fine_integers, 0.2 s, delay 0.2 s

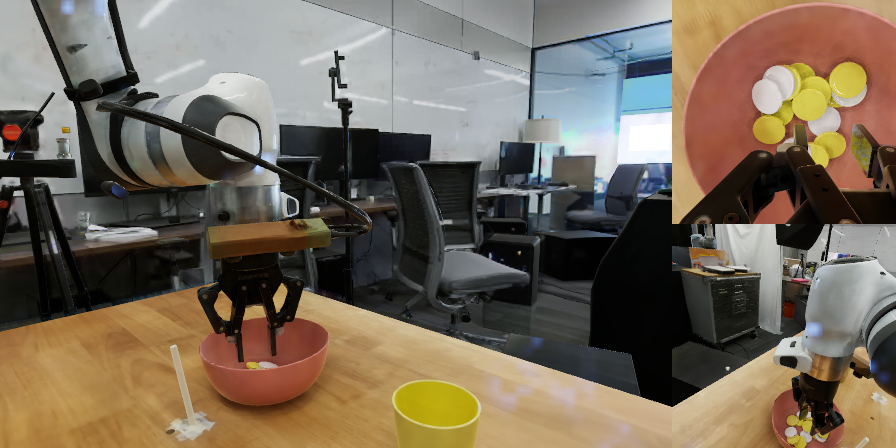R 527 127 54, 1 -3 -100, -95 32 -2, 40. Camera 270 -352 296, 63 76 -14, 77 -64 -2
52707,12725,5355,18290,-25390,457,3995

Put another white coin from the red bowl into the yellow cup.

53995,12339,5613,12907,-28481,869,3995
